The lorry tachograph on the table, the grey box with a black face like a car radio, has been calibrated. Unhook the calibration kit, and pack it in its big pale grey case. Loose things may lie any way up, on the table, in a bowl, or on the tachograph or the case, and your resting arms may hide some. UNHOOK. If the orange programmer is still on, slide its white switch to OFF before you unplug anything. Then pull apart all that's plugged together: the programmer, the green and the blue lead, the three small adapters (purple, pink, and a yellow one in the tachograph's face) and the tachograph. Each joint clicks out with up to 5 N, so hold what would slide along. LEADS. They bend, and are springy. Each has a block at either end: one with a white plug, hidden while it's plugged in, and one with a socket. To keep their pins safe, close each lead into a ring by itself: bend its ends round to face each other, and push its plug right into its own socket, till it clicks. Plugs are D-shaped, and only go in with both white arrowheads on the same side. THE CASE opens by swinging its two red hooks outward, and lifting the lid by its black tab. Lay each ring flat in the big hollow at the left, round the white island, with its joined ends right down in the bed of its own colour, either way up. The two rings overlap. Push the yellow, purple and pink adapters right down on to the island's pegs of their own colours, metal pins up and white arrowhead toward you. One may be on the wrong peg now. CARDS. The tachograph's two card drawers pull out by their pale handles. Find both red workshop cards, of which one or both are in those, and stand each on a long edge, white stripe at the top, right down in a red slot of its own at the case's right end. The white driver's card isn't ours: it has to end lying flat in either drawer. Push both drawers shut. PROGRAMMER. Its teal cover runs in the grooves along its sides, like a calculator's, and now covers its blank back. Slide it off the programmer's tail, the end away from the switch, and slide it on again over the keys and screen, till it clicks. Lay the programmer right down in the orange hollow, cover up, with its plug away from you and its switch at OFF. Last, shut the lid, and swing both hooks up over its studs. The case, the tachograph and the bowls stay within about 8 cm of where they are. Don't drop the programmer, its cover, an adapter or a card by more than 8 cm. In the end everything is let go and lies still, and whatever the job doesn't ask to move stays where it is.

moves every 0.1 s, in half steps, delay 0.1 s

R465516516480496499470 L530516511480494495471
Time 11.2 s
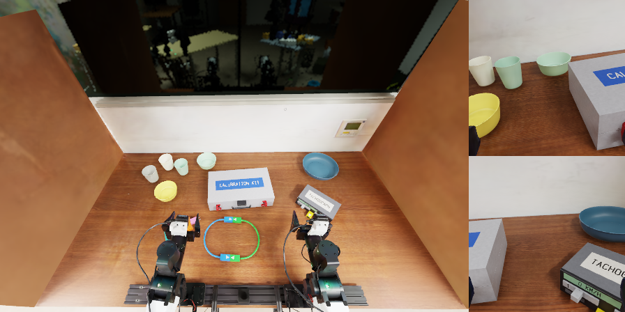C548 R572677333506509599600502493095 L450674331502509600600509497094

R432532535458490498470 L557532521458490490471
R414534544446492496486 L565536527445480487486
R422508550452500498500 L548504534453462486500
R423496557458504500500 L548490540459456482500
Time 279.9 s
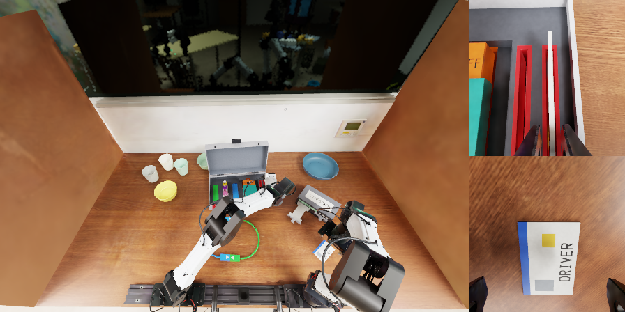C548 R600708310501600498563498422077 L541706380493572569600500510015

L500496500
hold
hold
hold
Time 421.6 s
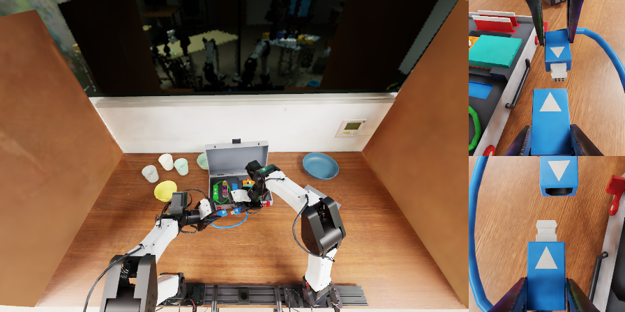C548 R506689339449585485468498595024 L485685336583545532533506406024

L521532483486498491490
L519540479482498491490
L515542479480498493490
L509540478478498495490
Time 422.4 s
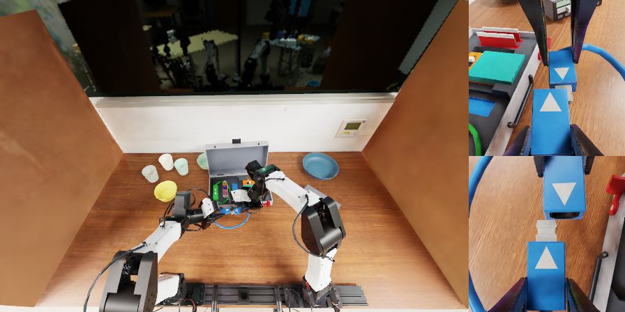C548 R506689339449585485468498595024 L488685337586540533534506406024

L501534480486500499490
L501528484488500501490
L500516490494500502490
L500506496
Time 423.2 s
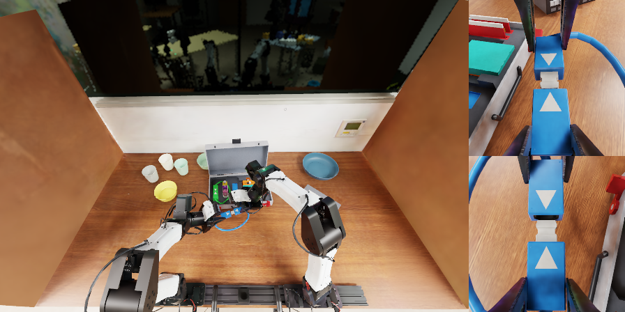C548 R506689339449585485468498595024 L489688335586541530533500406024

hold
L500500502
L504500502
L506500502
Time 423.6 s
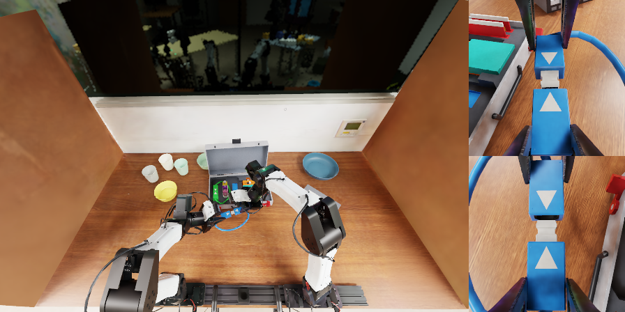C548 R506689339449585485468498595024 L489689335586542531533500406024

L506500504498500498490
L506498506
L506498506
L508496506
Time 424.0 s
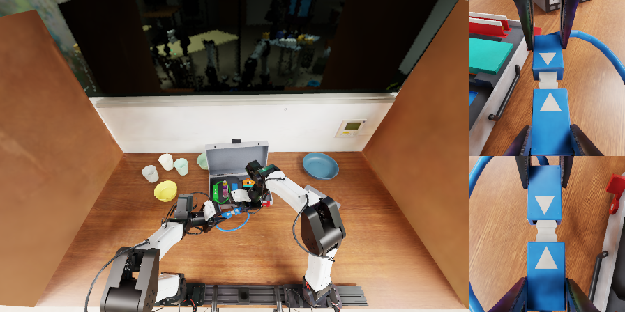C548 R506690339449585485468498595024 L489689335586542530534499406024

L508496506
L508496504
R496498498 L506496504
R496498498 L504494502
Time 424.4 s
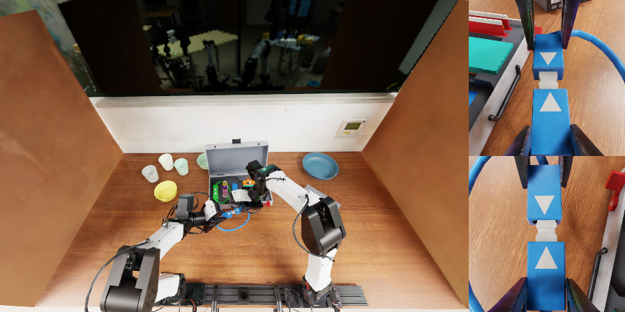C548 R507690340450585485469498595024 L490689335585542530534498406024

R496498498 L504494502
R496498498 L504494502
R496498498 L504494502
R496498498 L504496502
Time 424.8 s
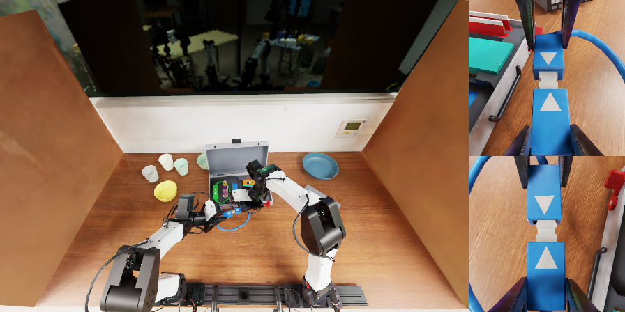C548 R507690340450585486469498595024 L490689335585542531534499406024

L504496500
L502496500
L502496500
L502496500
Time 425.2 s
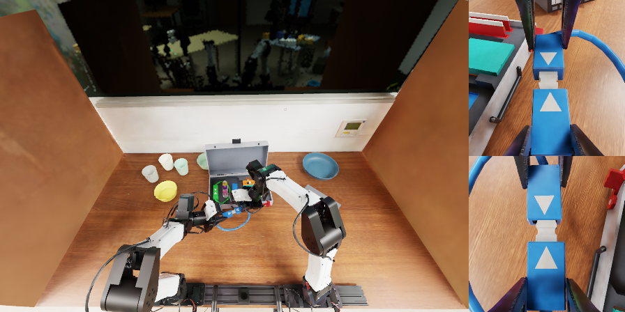C548 R507690340450585486469498595024 L490689335586542530534499406024

L502496500
L502496500
L502496500
hold
L502496500
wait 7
L492498498
L484498495
L478498495
L480498499
R504504502 L478496505508498502490
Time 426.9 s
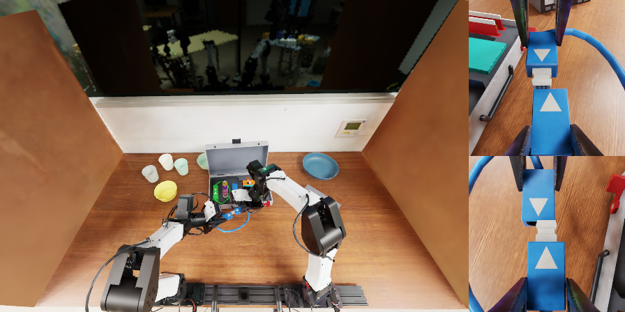C548 R506689339448584484469499595024 L490689333587541527532495405024

R506506504504500496490 L474498505508496504490
R508506504504500494490 L470498505508496504490
R510508504504500494490 L468498507510494504490
R510508504504500494490 L471496511510494506490
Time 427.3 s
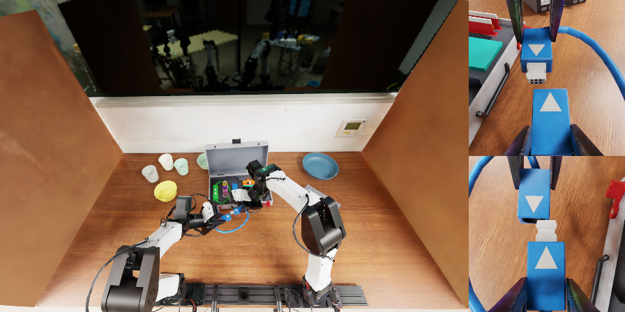C548 R506689339447583483469499595024 L489690332588540526531494405024

R510508504504500494490 L477496511510494506490
R510506502502500494490 L481498513508494506490
R508506500 L481498515508494506490
R506504500 L481498515508494506490
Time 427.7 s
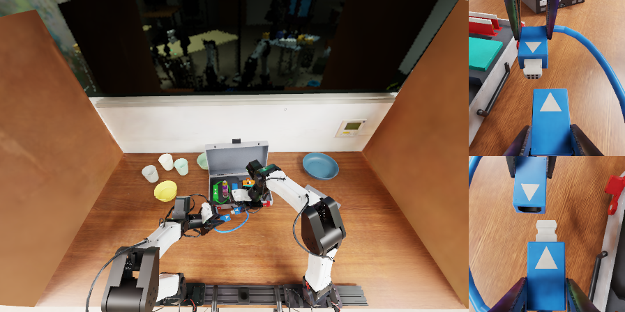C548 R506689340448584485469498595024 L488690331588540526530495405024

R504502498 L481498515508492506490
L485498513506494506490
L490500510504496504490
L492502508502496504490
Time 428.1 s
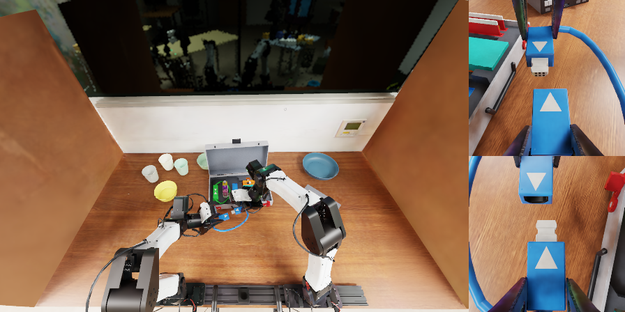C548 R507689340449585485469498595024 L486689333587540528532498405024

L496502504
hold
hold
hold
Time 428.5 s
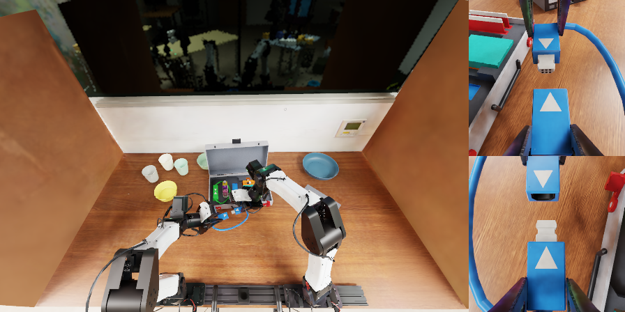C548 R507689340449585485469498595024 L485689333586541530533499406024

hold
L506498502
L512498505
L516496507
L518498505498500498490
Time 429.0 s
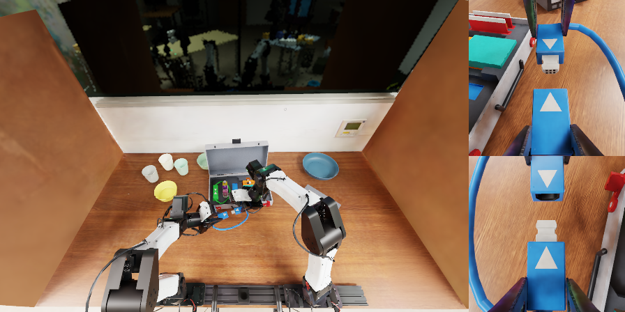C548 R507689340449585485469498595024 L485689334586541531534501406024

L520498505
L522500505
L518502501
L512506499494502498490
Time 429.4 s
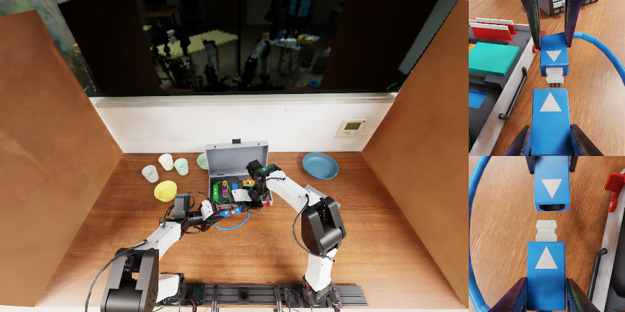C548 R507689340449585485469498595024 L488688335586540532534502406024

L508506498
L508506498
L508506498
L508506498
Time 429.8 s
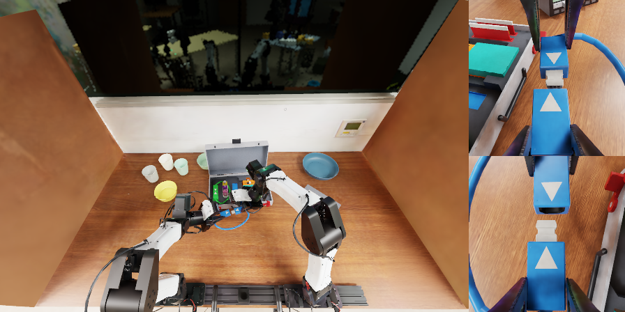C548 R507689340449585485469498595024 L488688336586540532534502406024

L506504498
L504502498
hold
hold
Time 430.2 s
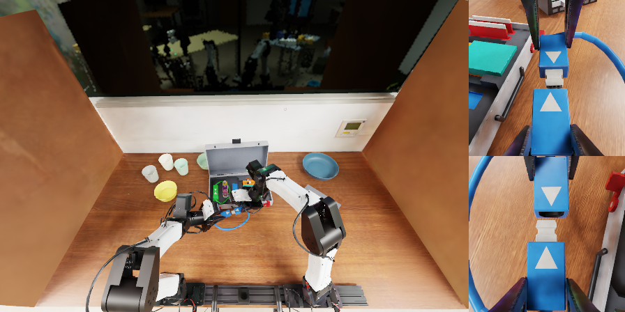C548 R507689340449585485469498595024 L488688336586540531533500406024

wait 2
L504498498
L506498500
L508500500
L508500500
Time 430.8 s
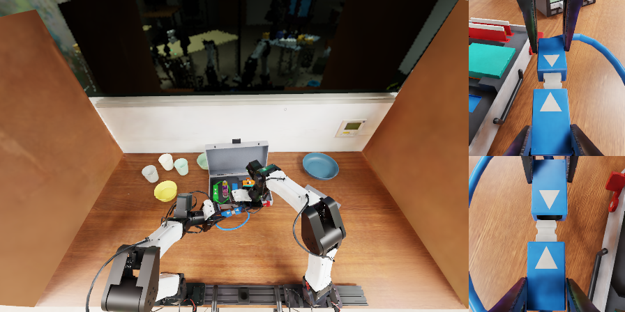C548 R507689340449585485469498595024 L489688336587540530533500405024

L506502500
L506502500
L506502500
L506502500
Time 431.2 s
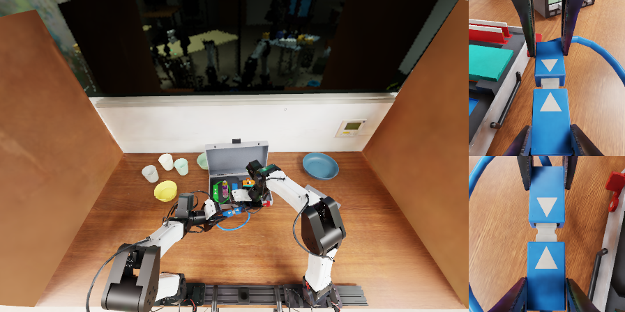C548 R507689340449585485469498595024 L491688336587540529532500405024

hold
hold
hold
hold
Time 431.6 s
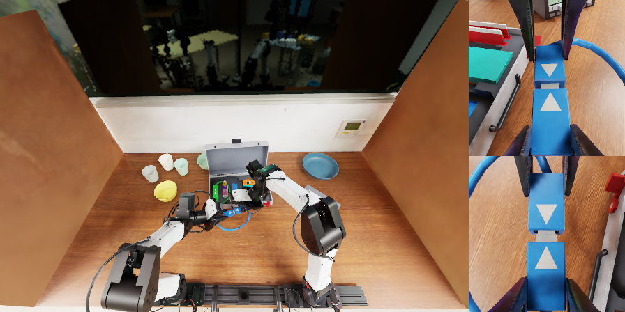C548 R506689340449584485468498595024 L492688336587540529532499405024

hold
L498504498
L498504498
L498504498
L498504498
L498504498
L498502498
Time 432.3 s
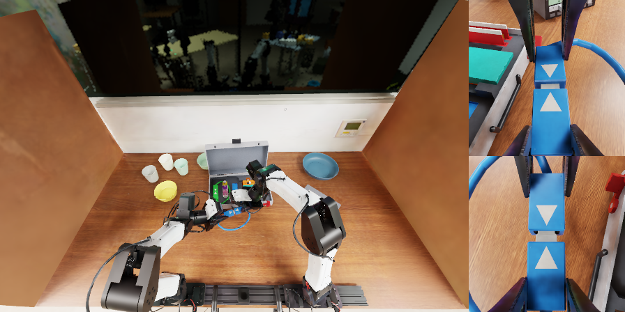C548 R506689340449585485469498595024 L492688336587540530532500405024

L498502498
hold
hold
hold
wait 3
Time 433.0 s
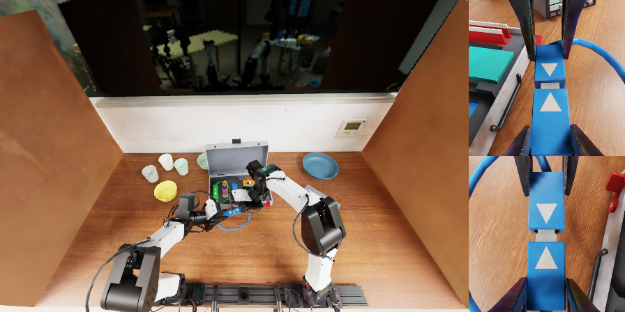C548 R507689340449585485469498595024 L491688336587540530533500406024

R496500500 L504500500
R494498498500500502490 L510498502
R494498498 L512496503
R490498494498498504490 L516494505502504498490
R486496491498498506490 L518492505
R484494491498498506490 L518490505502504496490
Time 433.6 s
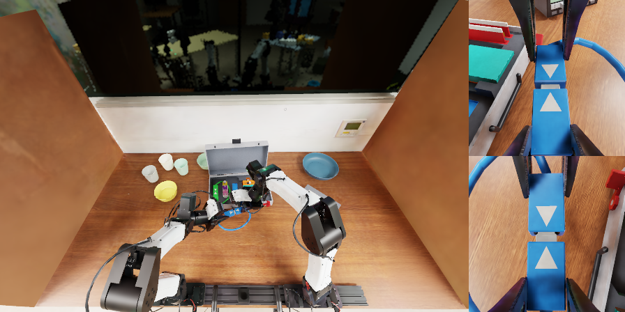C548 R507690340450585485469498595024 L492688336586541531534500406024

R486494491498498506490 L514492503
R484494491498498506490 L514492503502506496490
R484494491498496508490 L512490503502506496490
R484494491498496508490 L512490503502506496490
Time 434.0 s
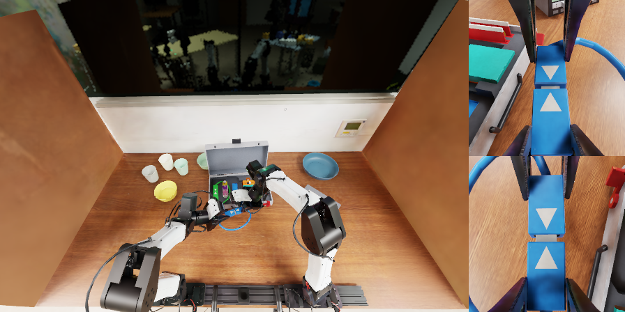C548 R507690340450586486469498595024 L493689336585542531534500406024

R484494489498496508490 L512490503502506496490
R484494489496498508490 L512490503502506496490
R484492491498498508490 L510488502502506496490
R486492493498498506490 L508488502502504496490
R486492493498498506490 L506488504504504496490
R488492495498498506490 L506488504504504496490
